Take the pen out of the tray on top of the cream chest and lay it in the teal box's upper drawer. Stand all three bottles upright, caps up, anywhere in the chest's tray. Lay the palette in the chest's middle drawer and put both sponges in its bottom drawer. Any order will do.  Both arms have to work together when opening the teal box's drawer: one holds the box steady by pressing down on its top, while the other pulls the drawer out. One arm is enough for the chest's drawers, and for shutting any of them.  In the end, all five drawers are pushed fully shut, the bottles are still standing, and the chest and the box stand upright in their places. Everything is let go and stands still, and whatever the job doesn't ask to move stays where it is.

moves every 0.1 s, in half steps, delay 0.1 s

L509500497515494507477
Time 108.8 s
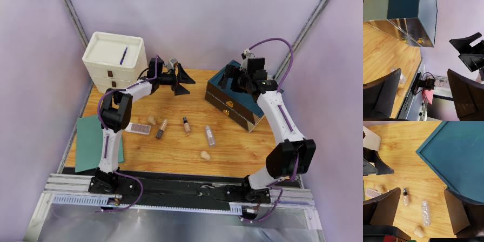C559 R556671400472559576594532510086 L518690411596521516523403488086

L517498492526488515477
L524496489539482520483
L530474483551482524500
R529508507492508495460 L534450484559484524500
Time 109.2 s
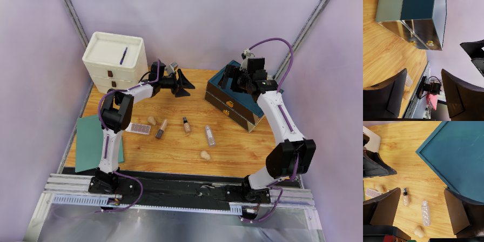C559 R556671400472559576594532510086 L519697410593528523531406486063

R558518514485514490460 L531440492561486523500
R566520516482516488460 L520448499554488520500
R584518521479520484472 L522470495548488521500
R591516518479522481477 L528486490547490523500
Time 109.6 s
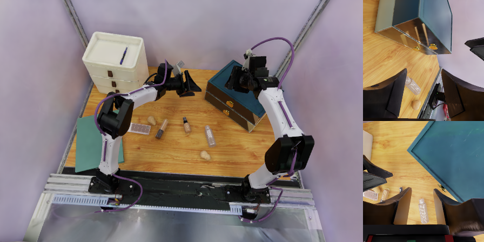C559 R561674401477565572595531503038 L525693407589532533542415468063

R583512515480518483489 L530488486544492521500
R590516512477520480500 L540480483546496520500
R593522510474520481500 L540470486549496520500
R587518509476518482500 L536460492549496517500
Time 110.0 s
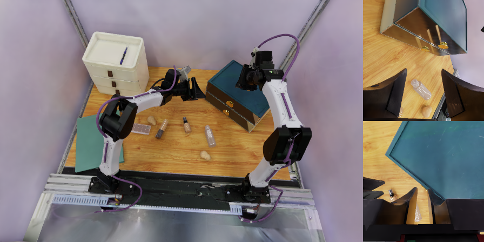C559 R573677404488574566597524491021 L530699403584538539553426458063

R593522507474518481500 L538460489550496518500
R597522505470516480500 L540460490550496518500
R588520507471514482500 L537460491550496515500
R594524506469514482500 L539460492550496515500
